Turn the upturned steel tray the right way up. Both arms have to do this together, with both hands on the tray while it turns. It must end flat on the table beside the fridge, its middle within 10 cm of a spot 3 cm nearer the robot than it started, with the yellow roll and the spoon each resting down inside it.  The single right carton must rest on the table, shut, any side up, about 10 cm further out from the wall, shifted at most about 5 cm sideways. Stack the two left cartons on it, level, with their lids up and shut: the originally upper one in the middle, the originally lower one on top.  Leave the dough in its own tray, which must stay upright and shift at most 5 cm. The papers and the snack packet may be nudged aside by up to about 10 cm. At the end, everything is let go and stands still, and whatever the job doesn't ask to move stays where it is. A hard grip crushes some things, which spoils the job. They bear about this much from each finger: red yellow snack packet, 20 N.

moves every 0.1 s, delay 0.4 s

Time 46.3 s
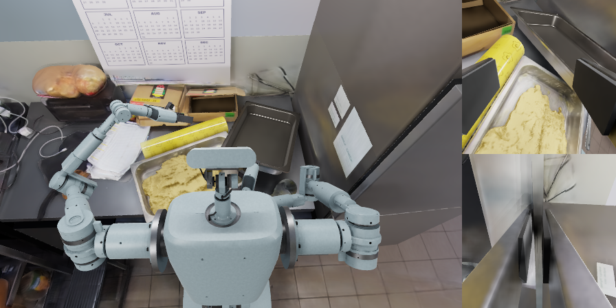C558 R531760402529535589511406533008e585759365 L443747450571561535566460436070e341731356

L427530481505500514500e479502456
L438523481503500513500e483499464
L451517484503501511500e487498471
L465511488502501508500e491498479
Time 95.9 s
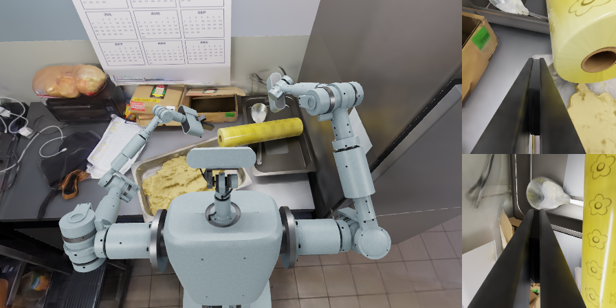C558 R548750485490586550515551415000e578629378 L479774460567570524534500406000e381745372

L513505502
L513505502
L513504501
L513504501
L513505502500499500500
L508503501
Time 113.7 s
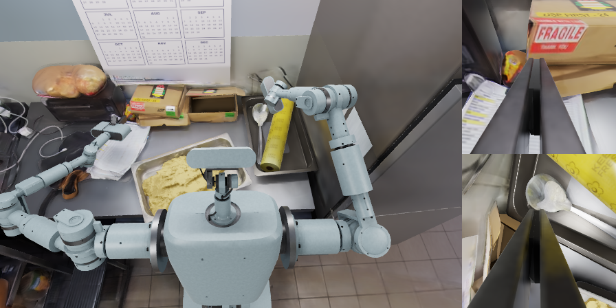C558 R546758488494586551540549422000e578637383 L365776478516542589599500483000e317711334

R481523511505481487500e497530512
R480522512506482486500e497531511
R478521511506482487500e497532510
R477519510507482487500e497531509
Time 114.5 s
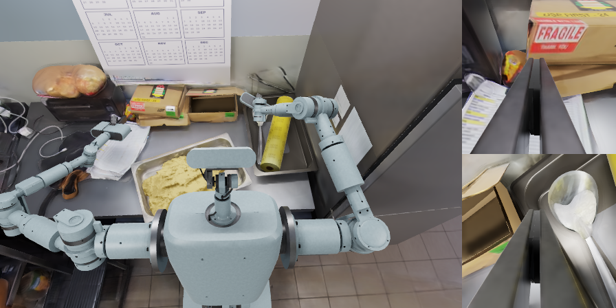C558 R529776499497576565592528472000e575663394 L365776478516542589599500483000e317711334

R481511504507488491500e498524502
R483510503506490493500e498521502
R486508502505492493500e498518501
R488506501504493495500e499515500
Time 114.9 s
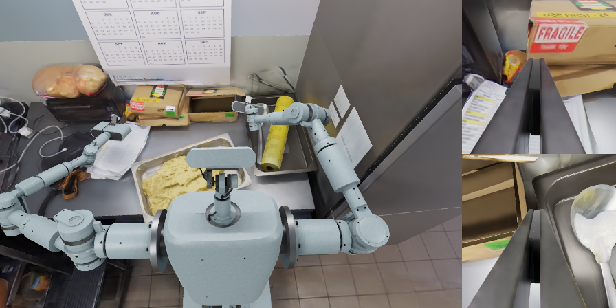C558 R520781503494569572599513495000e574675396 L365776478516542589599500483000e317711334

R491504501503495497500e499510500
R496503501502498498500e499506500
R498501500e499503500
hold
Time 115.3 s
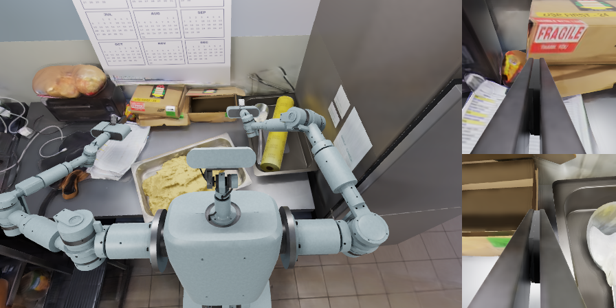C558 R513784504491563577599502510000e573682396 L365776478516542589599500483000e317711334

hold
hold
hold
hold
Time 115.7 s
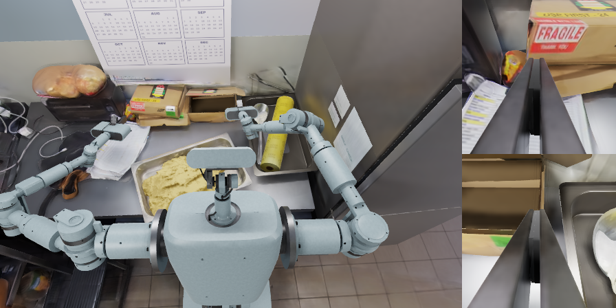C558 R512785504490562578599501512000e572685396 L365776478516542589599500483000e317711334

hold
R501503505500500500533
R502506510500500500533
R503507511500500500519
R502507510
R502506510e504519500
R501505508e505519499
R502505506
R501505506
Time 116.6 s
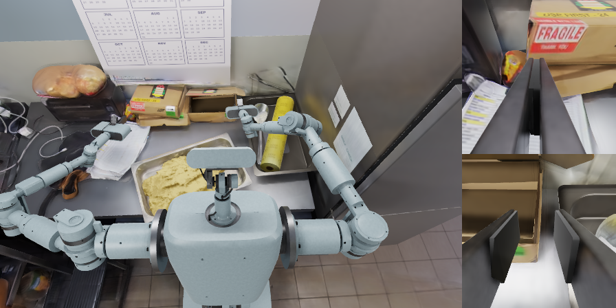C558 R513787509490561578599501512033e572690396 L365776478516542589599500483000e317711334

R500505506
R499504505
R499504504
R499504504e500514498
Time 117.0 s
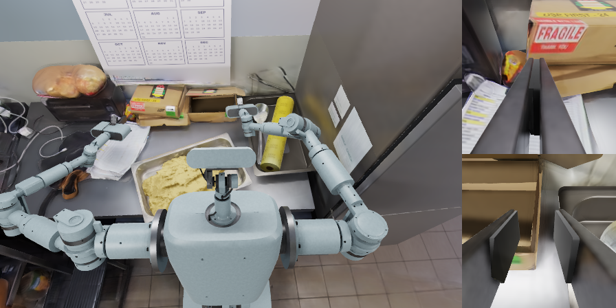C558 R513789512491561578599500512033e572695396 L365776478516542589599500483000e317711334

R500503504e501515498
R499504503
R501504503
R499503503
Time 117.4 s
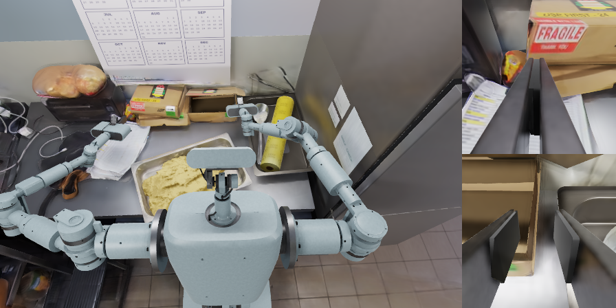C558 R512791514490561578599500512033e571699395 L365776478516542589599500483000e317711334

R499502502
R500501502
R500502502
R499502502e499510498
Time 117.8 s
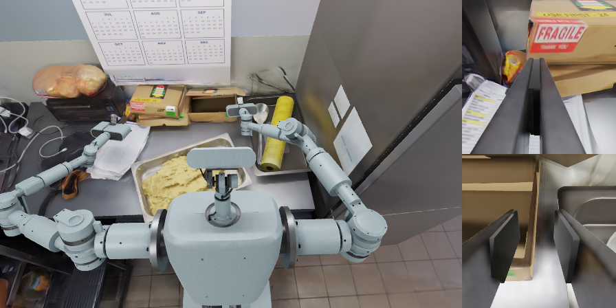C558 R513792516491561578599500512033e570703394 L365776478516542589599500483000e317711334

R499501502e500510498
R500502501
R501502502
R500502502
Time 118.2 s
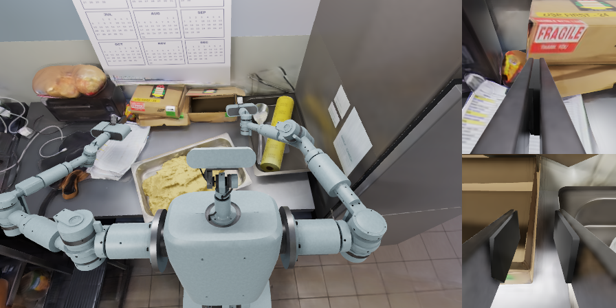C558 R513793516491561578599500512033e569705394 L365776478516542589599500483000e317711334

R500501502
R499501501
R500501502
R500502502
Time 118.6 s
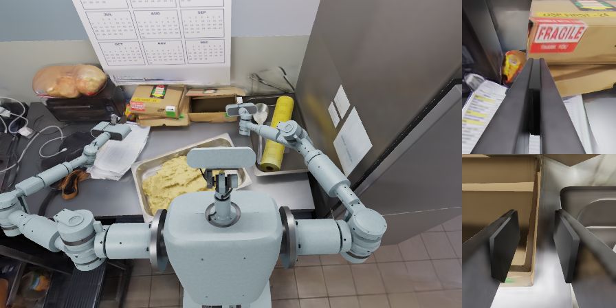C558 R513793517491561578599500512033e568708393 L365776478516542589599500483000e317711334

R500502501
R500501501
Re500505498
hold
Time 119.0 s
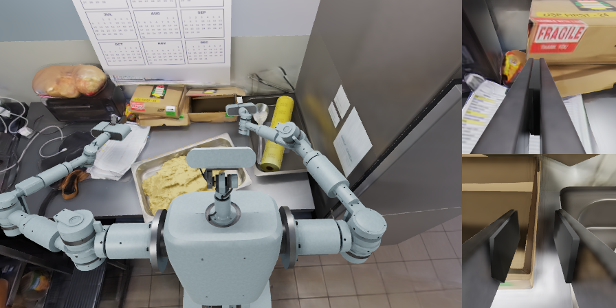C558 R513794518491561578599500512033e567710392 L365776478516542589599500483000e317711334

hold
hold
hold
hold
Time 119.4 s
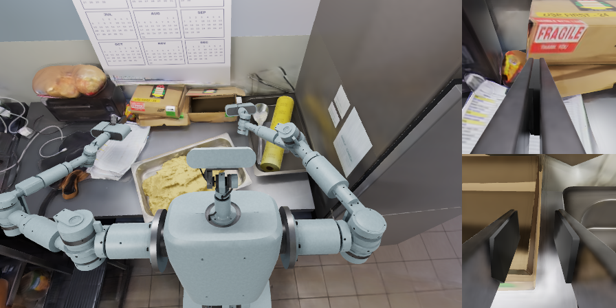C558 R511794518489561578599501513033e566711391 L365776478516542589599500483000e317711334

R500500499500500500467
R499500500500500500467
R500500500500500500485
hold
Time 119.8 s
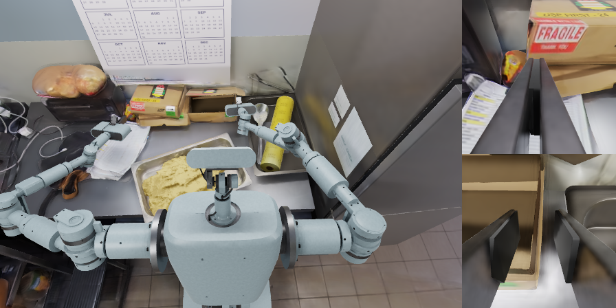C558 R511794518490561578599501513033e566711391 L365776478516542589599500483000e317711334

hold
hold
hold
hold
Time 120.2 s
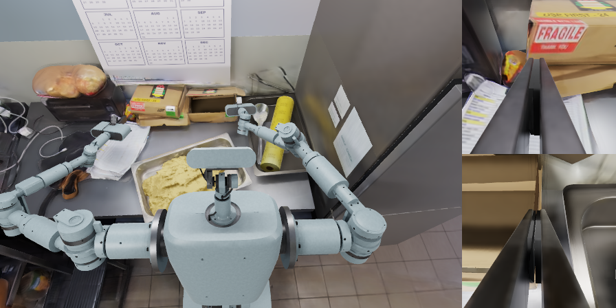C558 R512794518490562578599501511000e566711391 L365776478516542589599500483000e317711334

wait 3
R499499499e501498501
R498499493e507493504
R498499486500500499500e515487507
R501499479e522481509
R505499473500499499500e527476510
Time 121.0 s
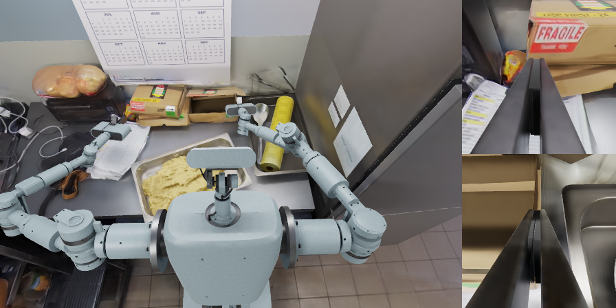C558 R512794518491562578599501511000e567710392 L365776478516542589599500483000e317711334

R509499469e529474509
R513499467e528474507
R515499468e525476505
R514500473e520481503
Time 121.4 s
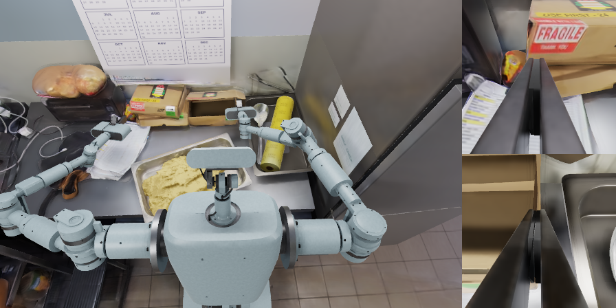C558 R512795509491562578599501511000e575704395 L365776478516542589599500483000e317711334

R509499483500500501500e512488502
R504499494e505495501
R502500499
hold
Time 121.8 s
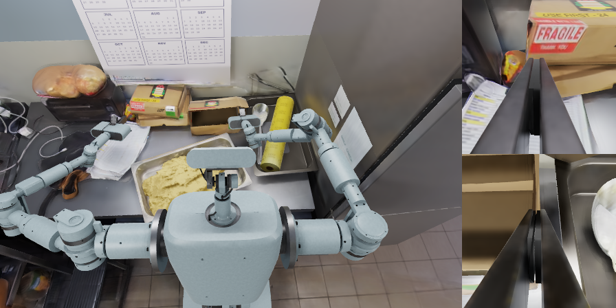C558 R517795495490562578599500513000e584695398 L365776478516542589599500483000e317711334

hold
hold
R502500500500502501500
R502500500
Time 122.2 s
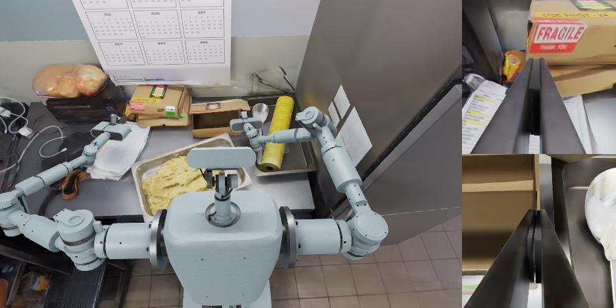C558 R518795493490562578599500513000e587693398 L365776478516542589599500483000e317711334

R502500500500502500500
R503501500
R502501499500502500500
R503500500
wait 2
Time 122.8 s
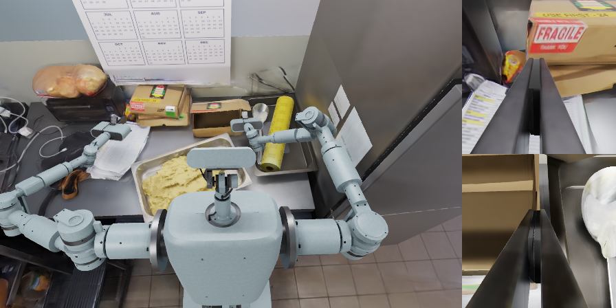C558 R519795493491562578599500511000e587693398 L365776478516542589599500483000e317711334

hold
hold
hold
R500500500500501500525
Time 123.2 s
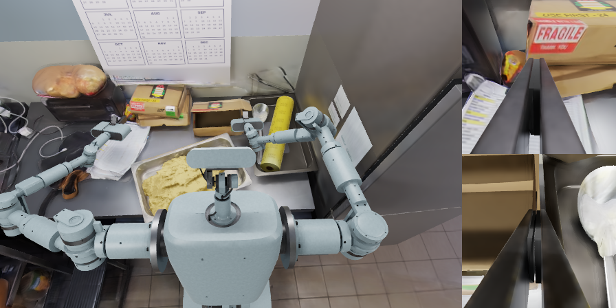C558 R520795493493562578600500509000e586693398 L365776478516542589599500483000e317711334

R500500500500501500525
R500500500500500500511
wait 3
R501488484
R502476469
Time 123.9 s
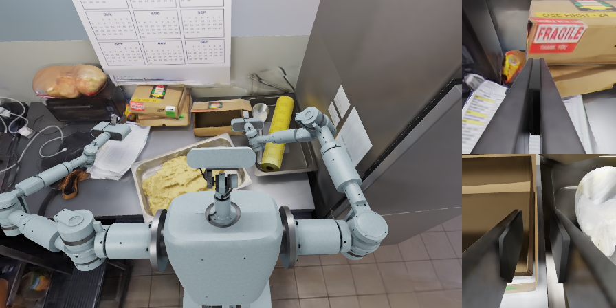C558 R521794494494562579600500508025e587691398 L365776478516542589599500483000e317711334

R501470467
R502469469
R501464478
R500458487
R498455496
R496455502500499500500
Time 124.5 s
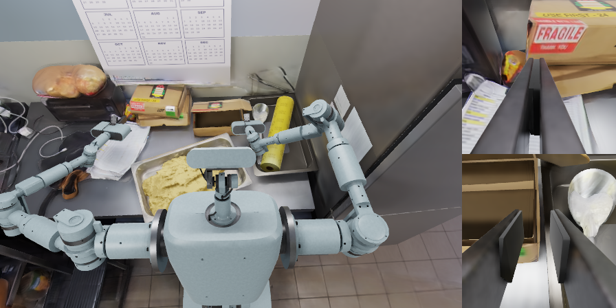C558 R522783480494562578600500508025e591680398 L365776478516542589599500483000e317711334

R488460514500496500500
R481466523499494500500
R479469527499494500500
R478470528499493500500
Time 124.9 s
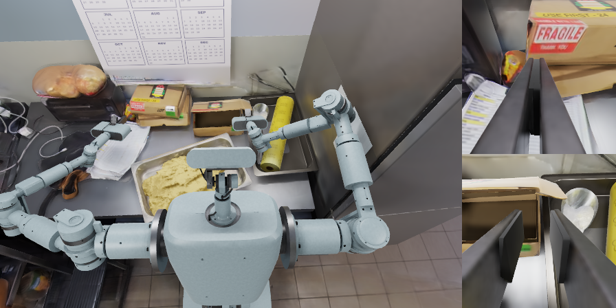C558 R521768477494562578600500508025e594668396 L365776478516542589599500483000e317711334

R478472528499493500500
R479472528499494500500
R488484515500497500500
R497495503
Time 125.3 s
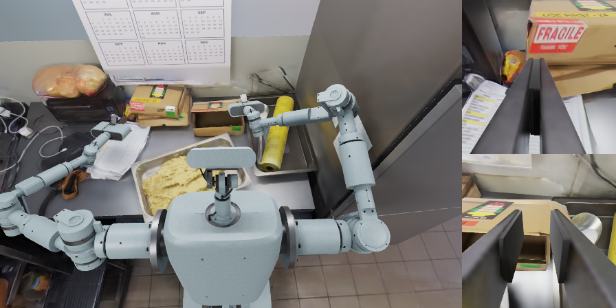C558 R514754486487564576599500517025e592660394 L365776478516542589599500483000e317711334

hold
hold
hold
R498513504e497511503
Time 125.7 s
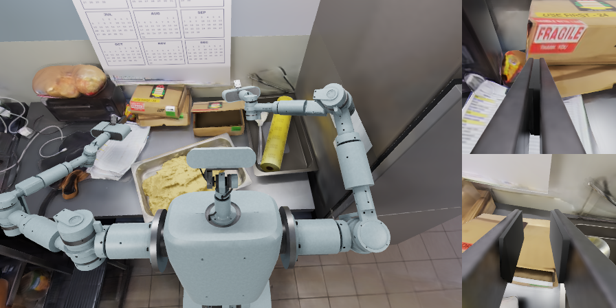C558 R506744495481564575597500524024e588657393 L365776478516542589599500483000e317711334

R495545514e488538510
R491581517e479566513
R489600511e475581509
R489596501e477576502
R492565495e485550498
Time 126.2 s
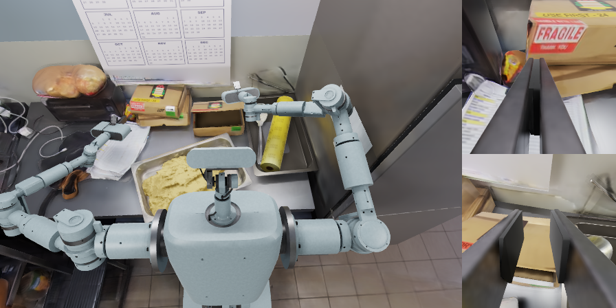C558 R506752498481563575597500524024e585666395 L365776478516542589599500483000e317711334

R496528495e494520498
R499505499
hold
hold
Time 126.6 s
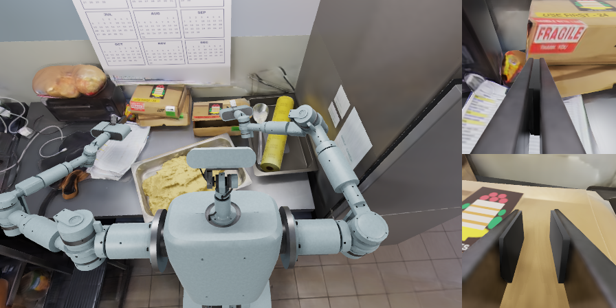C558 R502786500482564574597500524024e578690397 L365776478516542589599500483000e317711334

hold
R500495500500498500500e503492501
R503482497500495500500e508473502
R512468492499494500500e514449502
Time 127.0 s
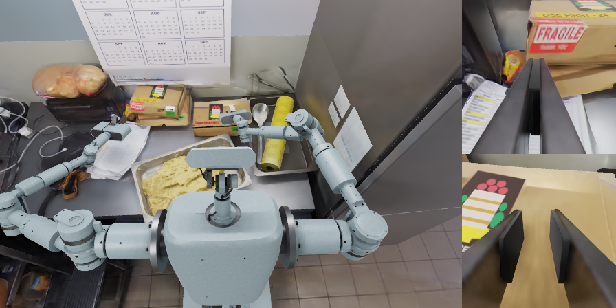C558 R501790499482565574597500524024e577692397 L365776478516542589599500483000e317711334

R529460488498494499500e518430498
R551458483496497497500e520418490
R575460478494501496500e521414481
R589461474493506496500e521418472
R591464473493509497500e518429469
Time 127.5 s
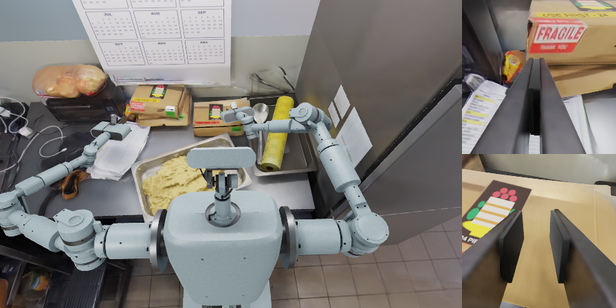C558 R505779495474566571594502533024e581674396 L365776478516542589599500483000e317711334

R576470475494510499500e513446471
R549481485497507499500e508468481
R518491495e503488492
R503498499
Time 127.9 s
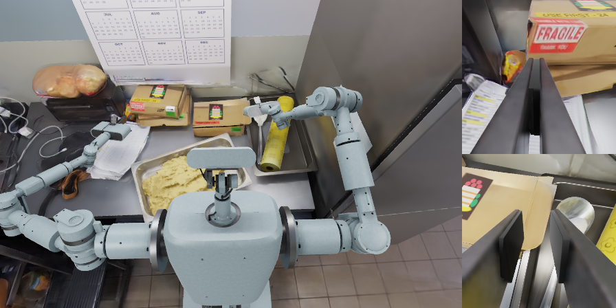C558 R540764484482575564597501526024e589644388 L365776478516542589599500483000e317711334

hold
hold
hold
L502503512e506501511
